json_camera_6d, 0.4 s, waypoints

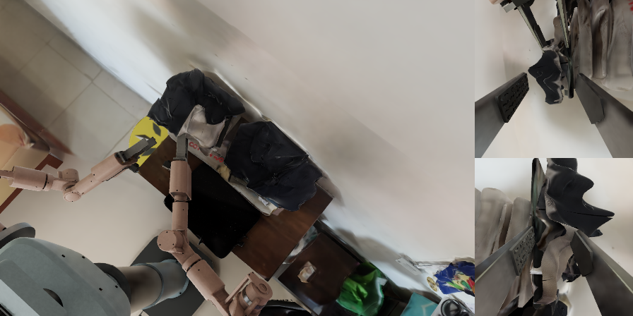R -173 -58 1450, 0 -97 26, -2 -26 -97, 47. L -287 -49 1470, 82 -53 -20, 18 -9 98, 62. Camera 1608, 0 -22 -98
{"right": {"position": [-0.173, -0.058, 1.450], "rotation": [-1.000, 0.003, 0.017, -0.017, -0.257, -0.966], "gripper": 0.047}, "left": {"position": [-0.287, -0.049, 1.470], "rotation": [0.540, 0.841, -0.020, 0.180, -0.092, 0.979], "gripper": 0.062}}

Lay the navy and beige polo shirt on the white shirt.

{"right": {"position": [-0.174, -0.058, 1.454], "rotation": [-1.000, -0.004, -0.011, 0.011, -0.269, -0.963], "gripper": 0.076}, "left": {"position": [-0.287, -0.050, 1.470], "rotation": [0.534, 0.845, -0.020, 0.170, -0.084, 0.982], "gripper": 0.064}}
